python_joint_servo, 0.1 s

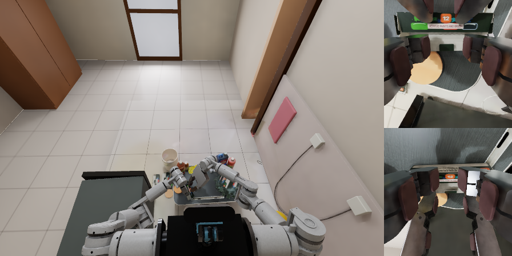R joints 151 -107 12 29 79 -66 -71, 493 29 52, -12 36 -93, -95 -32 0, 43. L joints -110 -98 146 -81 -15 89 11, 470 76 53, 6 -17 -98, -94 -34 0, 67. Camera -86 66 1549, 65 -3 -76, -3 -100 2
right.servo_j([2.628, -1.865, 0.217, 0.509, 1.382, -1.145, -1.233])
right.gripper.move(0.043)
left.servo_j([-1.924, -1.713, 2.556, -1.417, -0.267, 1.555, 0.184])
left.gripper.move(0.067)

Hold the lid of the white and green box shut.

right.servo_j([2.628, -1.860, 0.216, 0.525, 1.376, -1.148, -1.221])
right.gripper.move(0.042)
left.servo_j([-1.924, -1.710, 2.553, -1.416, -0.269, 1.556, 0.184])
